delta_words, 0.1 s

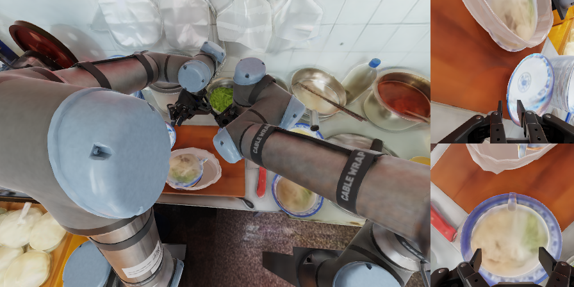R 71 651 367, 0 100 -1, -65 1 76, 88. L -179 646 423, -51 81 -29, -71 -59 -39, 26. Camera 744, -3 89 45, 100 4 0

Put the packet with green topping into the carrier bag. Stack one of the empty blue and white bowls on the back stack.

R left 1 down 21 away 1 tipaway 0 L left 13 down 20 near 6 tipaway 0 open 1
